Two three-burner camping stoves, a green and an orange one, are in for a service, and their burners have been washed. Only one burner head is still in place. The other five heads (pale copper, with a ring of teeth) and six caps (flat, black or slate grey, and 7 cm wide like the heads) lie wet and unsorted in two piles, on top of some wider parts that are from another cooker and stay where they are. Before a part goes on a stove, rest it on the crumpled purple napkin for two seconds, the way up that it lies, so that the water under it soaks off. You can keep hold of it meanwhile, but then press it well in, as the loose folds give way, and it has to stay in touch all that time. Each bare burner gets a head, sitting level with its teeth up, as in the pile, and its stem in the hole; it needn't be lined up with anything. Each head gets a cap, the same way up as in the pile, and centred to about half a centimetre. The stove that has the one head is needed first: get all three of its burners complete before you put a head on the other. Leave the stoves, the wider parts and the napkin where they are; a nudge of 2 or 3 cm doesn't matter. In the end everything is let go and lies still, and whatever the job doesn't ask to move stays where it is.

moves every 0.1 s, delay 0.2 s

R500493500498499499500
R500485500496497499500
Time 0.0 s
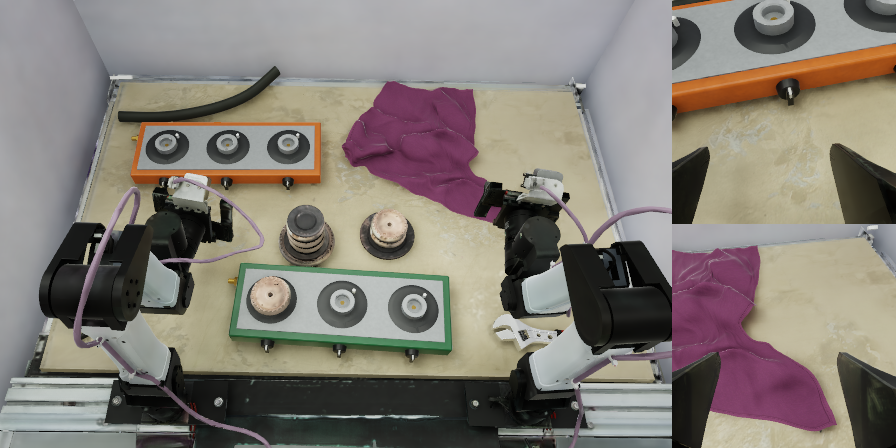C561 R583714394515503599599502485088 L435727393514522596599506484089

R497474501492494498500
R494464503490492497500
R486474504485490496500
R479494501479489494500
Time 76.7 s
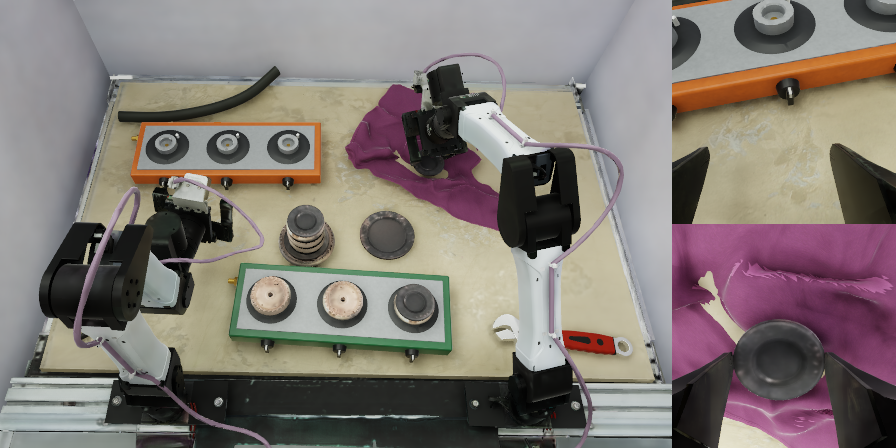C561 R549737427489589545597500523068 L435727393514522596599506484089

R499504496
R499504496
R499504496
R499504496
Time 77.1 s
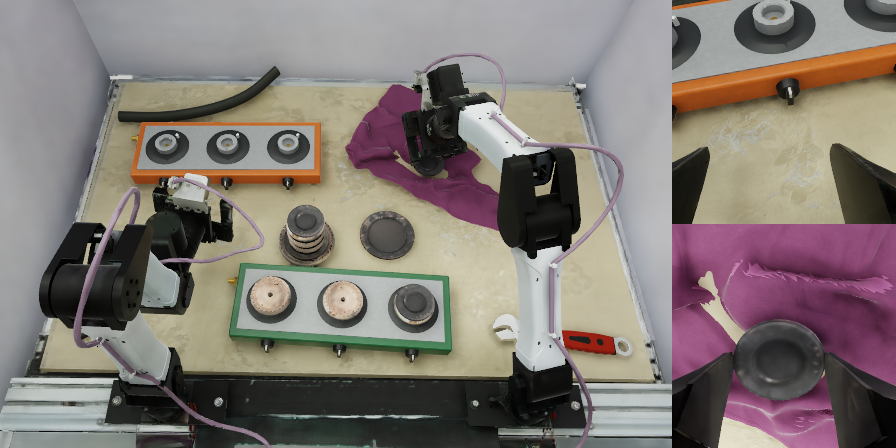C561 R549737427489589545597500523068 L435727393514522596599506484089

R499504496
R497487503502499501490
R495469510505499501490
R494454513507499502490
R494439515509499502490
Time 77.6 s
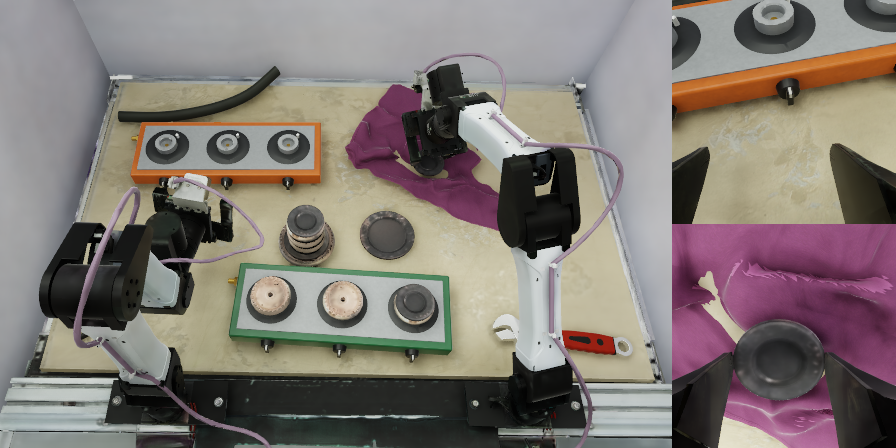C561 R549737427489589545597500523068 L435727393514522596599506484089

R497445508506499502490
R502456502504500501490
R505469498502500500490
R506475497502500500490
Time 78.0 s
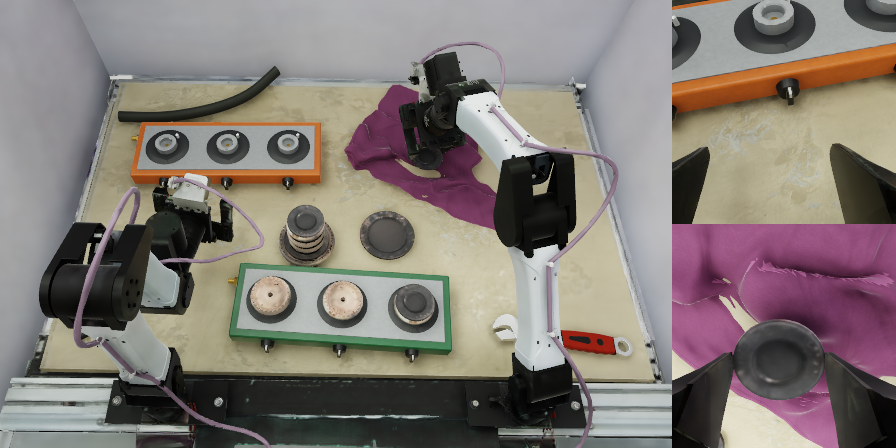C561 R547731427489590542597500524068 L435727393514522596599506484089

R505473504505500501490
R503471511508500501490
R502469514510500502490
R501469516511500502490
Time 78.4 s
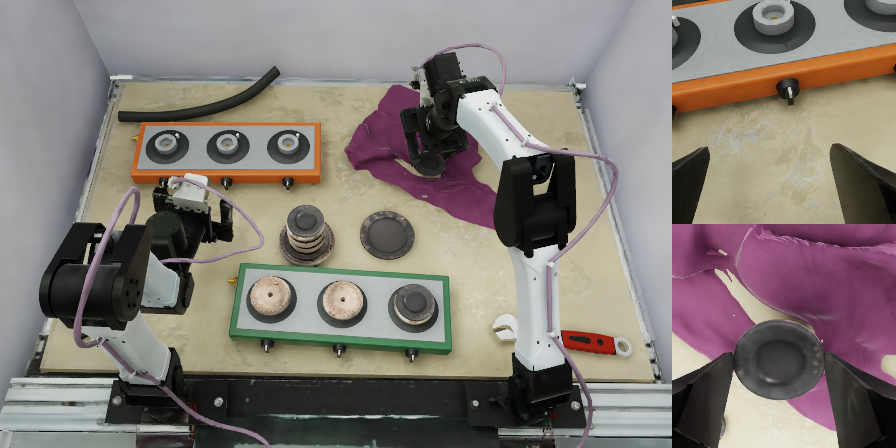C561 R548732422491593535597501524068 L435727393514522596599506484089

R500461516511500502490
R498454514511500502490
R489450505513497503490
R479449494515495503490
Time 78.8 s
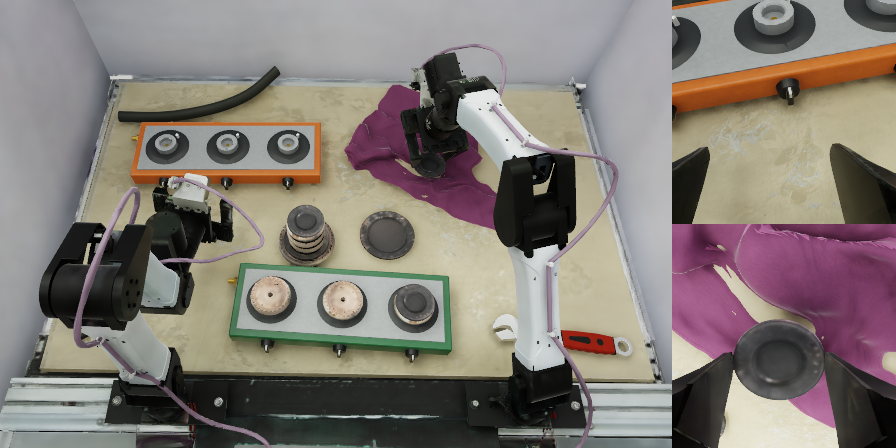C561 R548731422491593535597501524068 L435727393514522596599506484089

R471452482514492503490
R465449480515491504490
R464447485514491504490
R466452487511491503490
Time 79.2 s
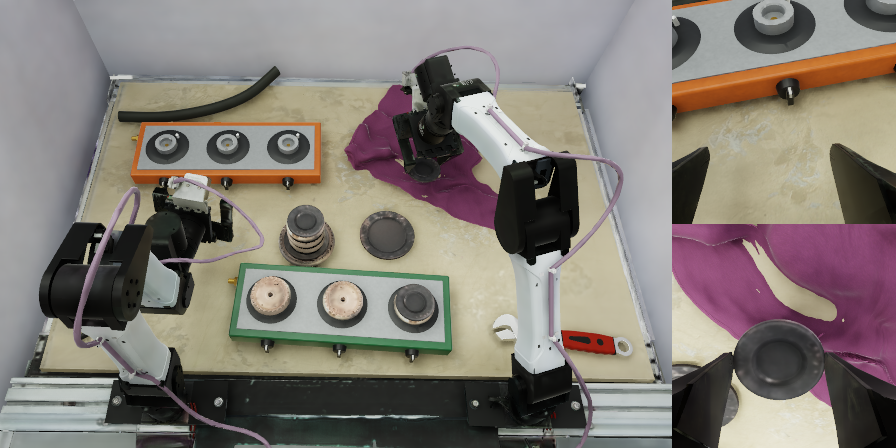C561 R542728415489593534596501529068 L435727393514522596599506484089

R469457485509491502490
R470461480507490502490
R470459477508489502490
R470456476509489503490
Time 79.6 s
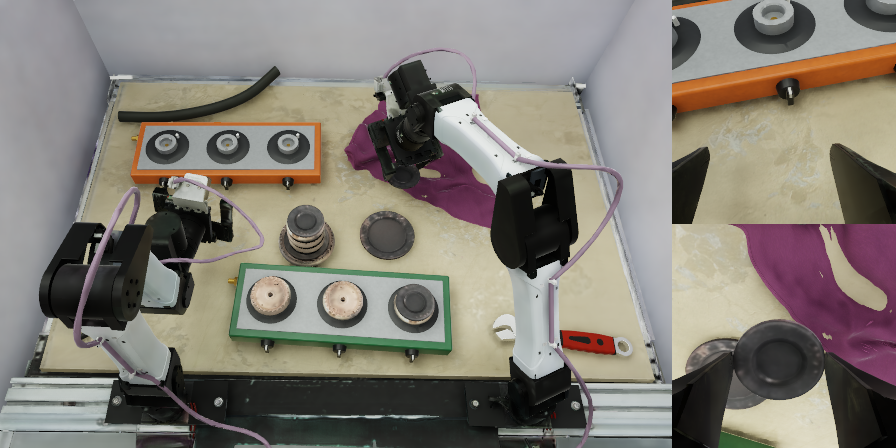C561 R530723408484593534592501540068 L435727393514522596599506484089

R471456474509488503490
R471459473508488503490
R472462473508487503490
R472465473507487503490
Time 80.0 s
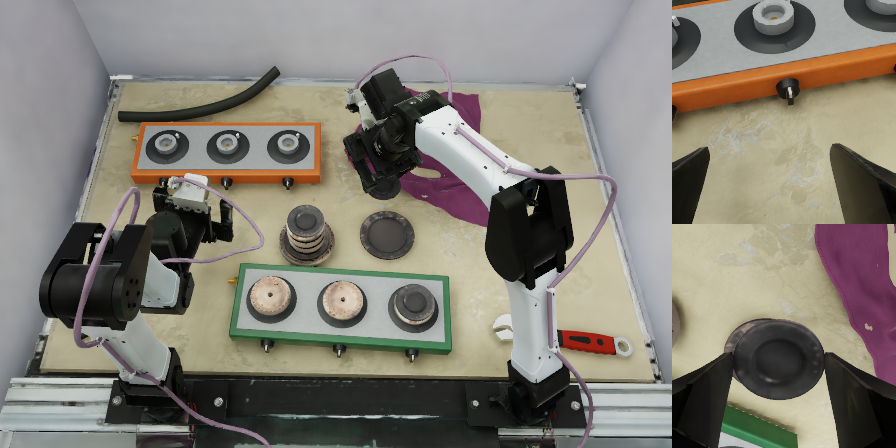C561 R519719399480593532587501550068 L435727393514522596599506484089

R472466472507486504490
R471466473508485504490
R470467472508485505490
R469468472508484505490
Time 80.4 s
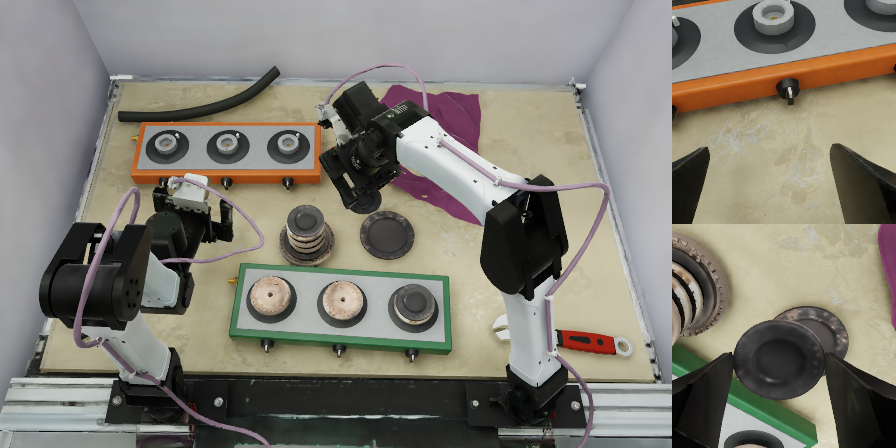C561 R509717389477593529580501560068 L435727393514522596599506484089

R469471472507484505490
R469473472507484505490
R469474473507485505490
R468474473507485506490
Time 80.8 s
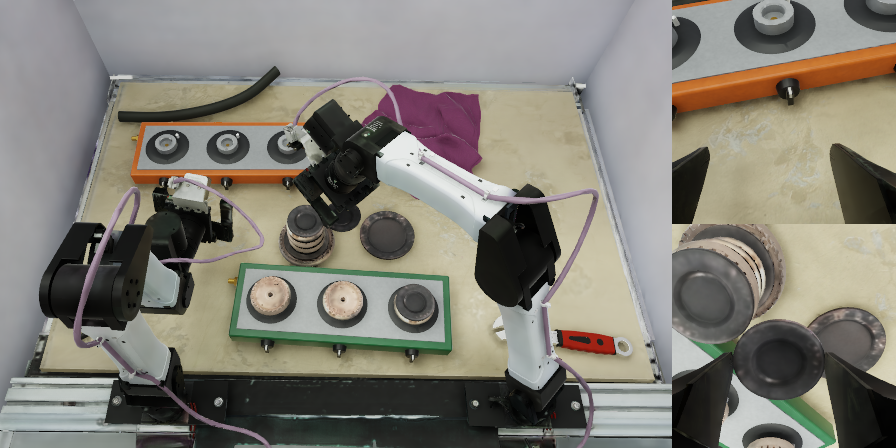C561 R498716379473593525571501571069 L435727393514522596599506484089

R467475474507485506490
R466475475506486506490
R465476476506486506490
R463477477506487506490
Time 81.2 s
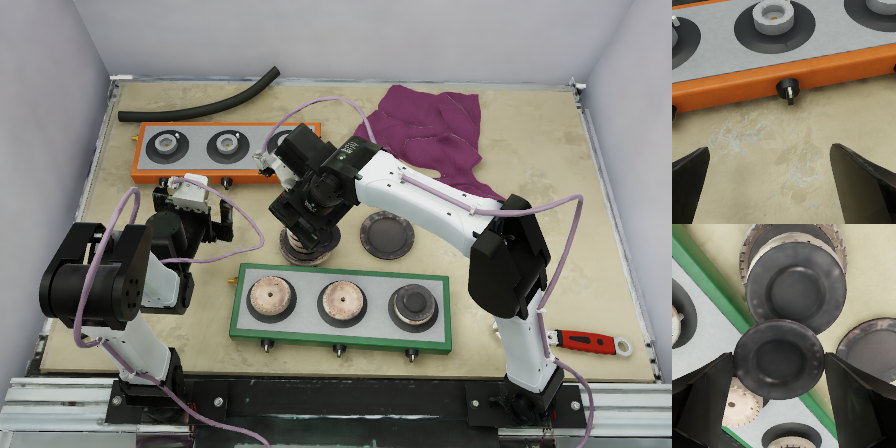C561 R488716367470593521560502580069 L435727393514522596599506484089

R458480482507487508490
R456483485507488509490
R463483493507491510490
R464484492508492511490
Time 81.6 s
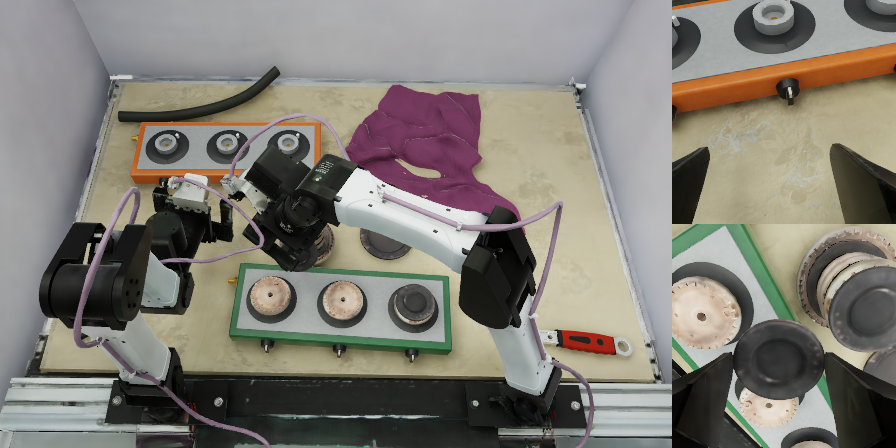C561 R478714358466592518550502587069 L435727393514522596599506484089

R465484492508492513490
R467484494508493513490
R475491494506494510490
R485498495505496506490
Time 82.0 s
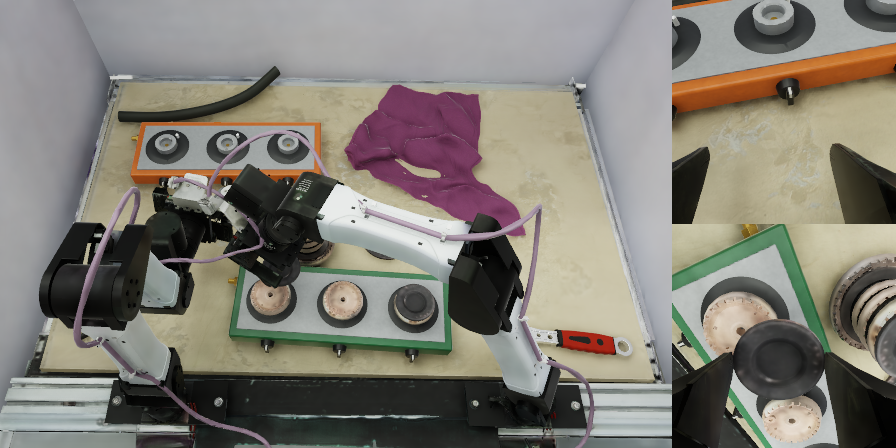C561 R470715352462591516543502590069 L435727393514522596599506484089

R491502497503497503490
R493501498503498503490
R492497500504498504490
R494496502504499504490
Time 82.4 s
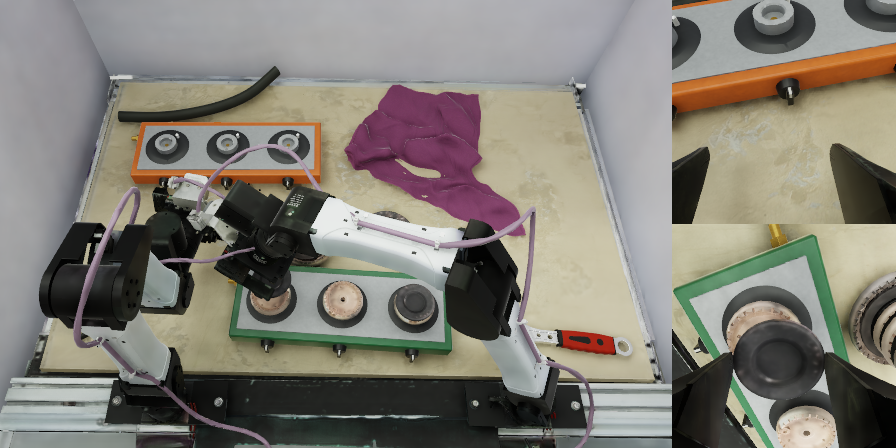C561 R467718347461591515540502592069 L435727393514522596599506484089

R493495503504500504490
R493494504504500505490
R494496504503500504490
R495498503503500504490
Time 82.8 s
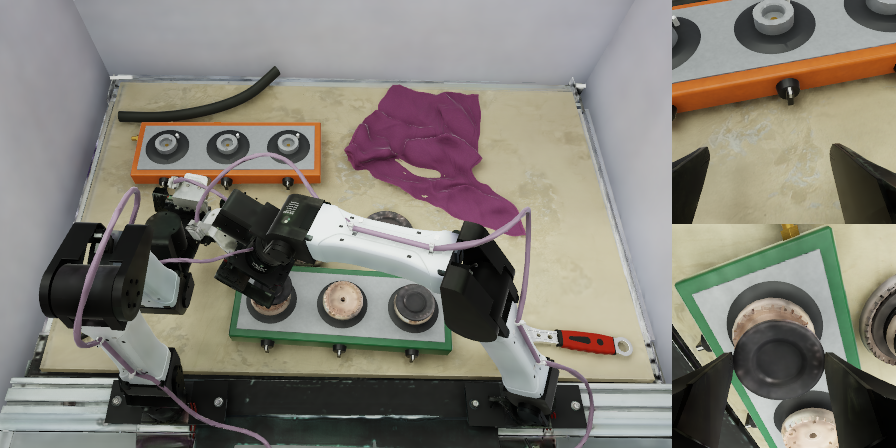C561 R467720345463592514538502592069 L435727393514522596599506484089

R494495505503500504490
R494494505504500505490
R492491506504500505490
R492489507504500506490
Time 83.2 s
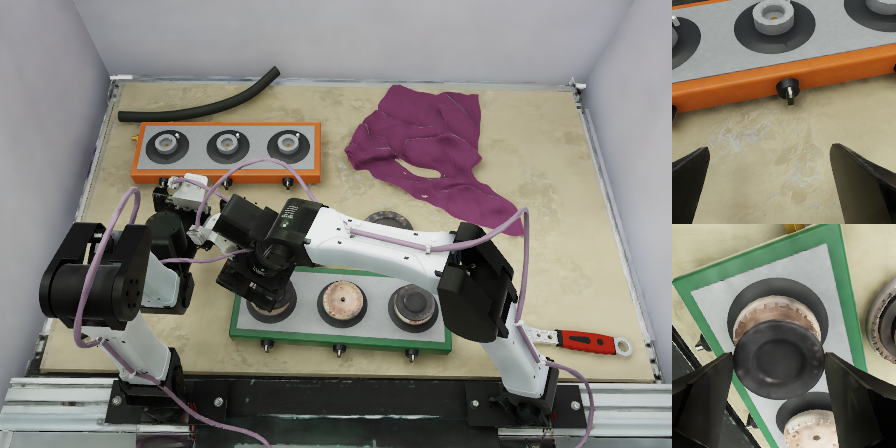C561 R468722344464593513538502592069 L435727393514522596599506484089

R492488507504500506490
R492488508504501506490
R493488507504501505490
R495489506504500504490
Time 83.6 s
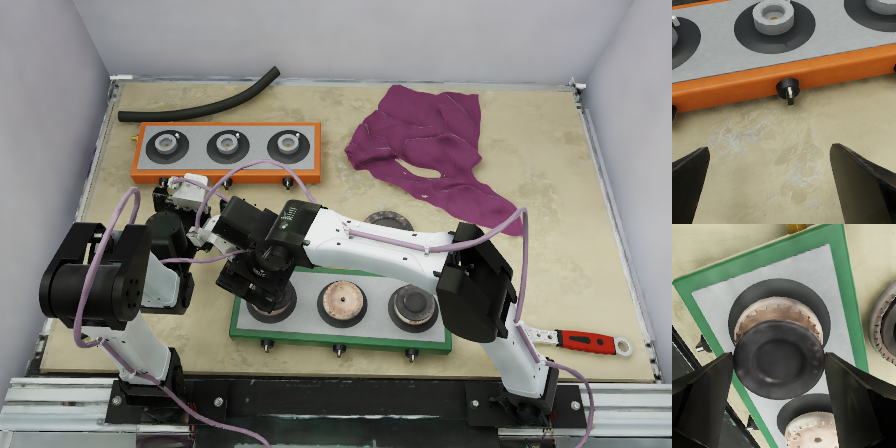C561 R468723344464592513538502593069 L435727393514522596599506484089

R497490505503500503490
R499491503502500503490
R500492502
R501492501
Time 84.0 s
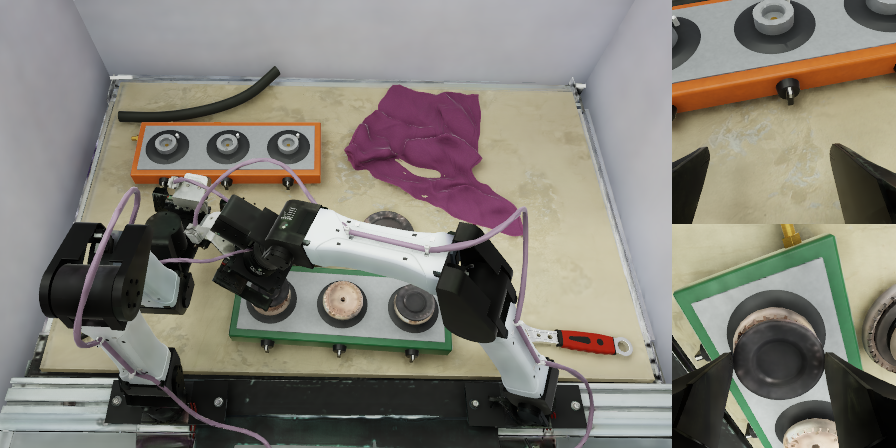C561 R466722345462591515538501592069 L435727393514522596599506484089

R501491501
R500492501
R500495500
hold
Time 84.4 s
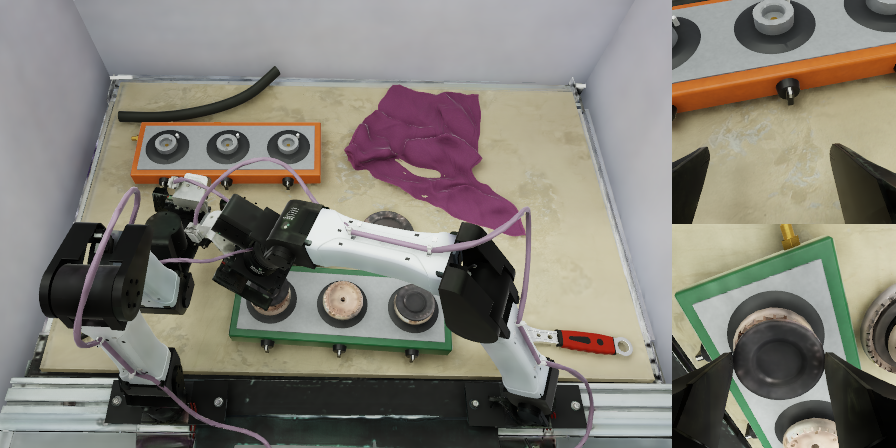C561 R466721345460590516538501592069 L435727393514522596599506484089

R501502500
R501502500
R500502500
R500502499
R500502500
R500502500
R501502500
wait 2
R500505498
R501508497
R501511496
R500509497
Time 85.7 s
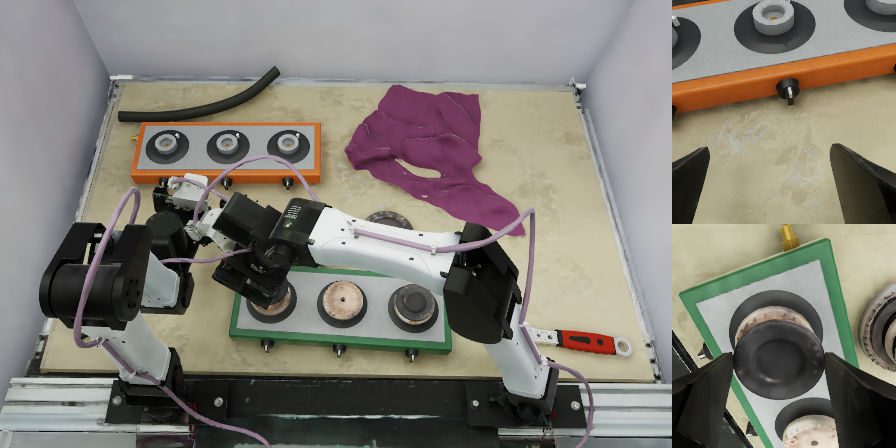C561 R466720345460590516538501592069 L435727393514522596599506484089

R498506498
R496505499
R496506499
R497505499
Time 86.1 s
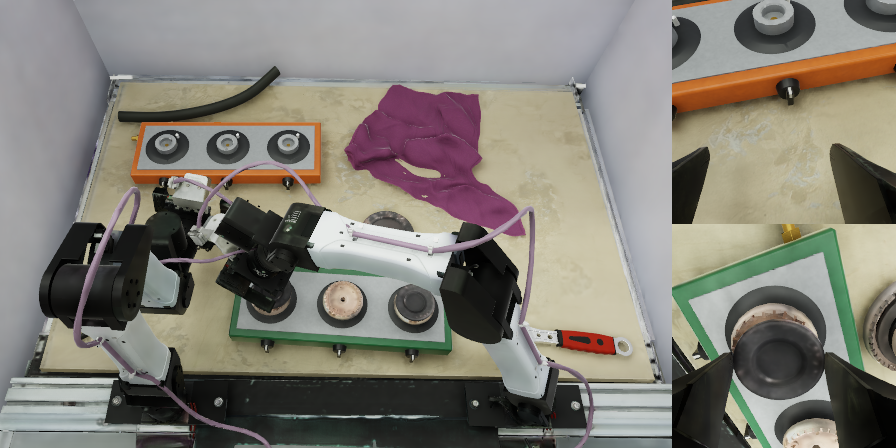C561 R467723345461591516538501592069 L435727393514522596599506484089

R497502499
R497500499
R497501499
R498501498
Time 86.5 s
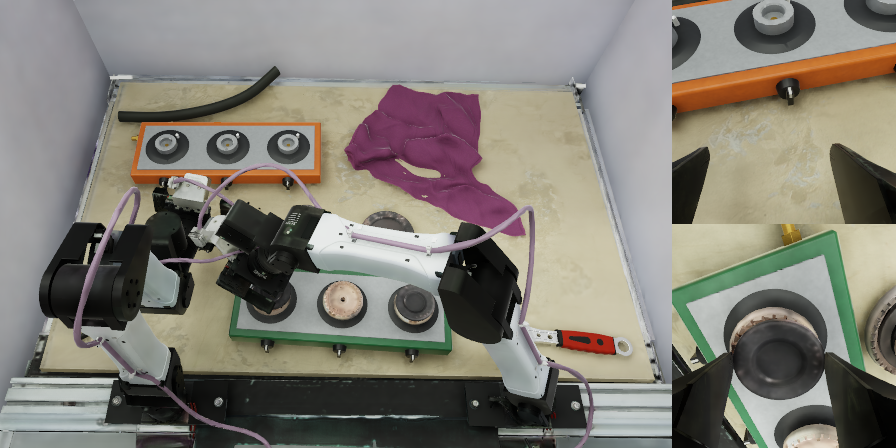C561 R467724345461590516538501592069 L435727393514522596599506484089

R498501498
R498501498
R499500498
hold
hold
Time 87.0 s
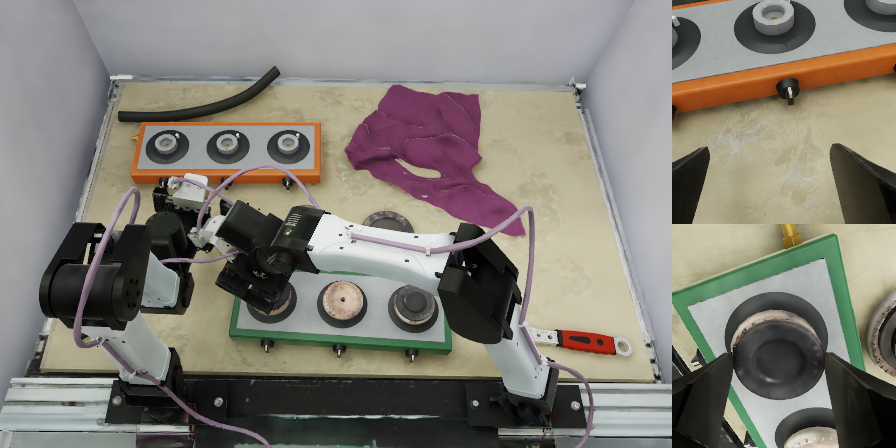C561 R466724345460590516538500592069 L435727393514522596599506484089

hold
hold
R501500500500500499520
R501500500500500499520
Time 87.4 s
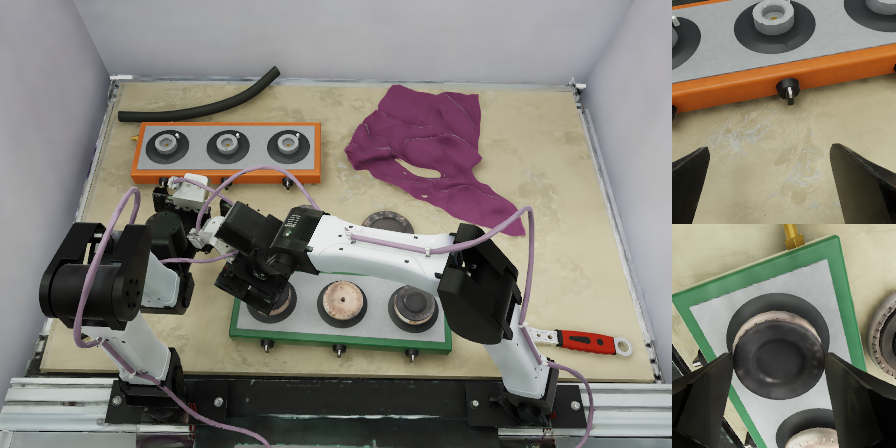C561 R466724345460590516538500592069 L435727393514522596599506484089

R501500500500500499517
hold
hold
hold
